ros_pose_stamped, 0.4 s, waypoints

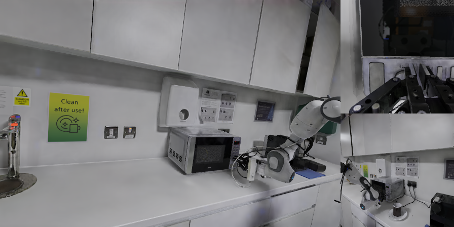R 623 -32 108, 99 14 -7, 7 0 100, 12. Camera -121 960 484, 86 -49 -10, -48 -87 12
pose: {position: {x: 0.6226, y: -0.0323, z: 0.1084}, orientation: {x: 0.482, y: 0.548, z: 0.517, w: 0.447}}
gripper: {position: 0.0123}

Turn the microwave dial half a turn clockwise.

pose: {position: {x: 0.6060, y: -0.0511, z: 0.0909}, orientation: {x: 0.480, y: 0.539, z: 0.518, w: 0.460}}
gripper: {position: 0.0464}
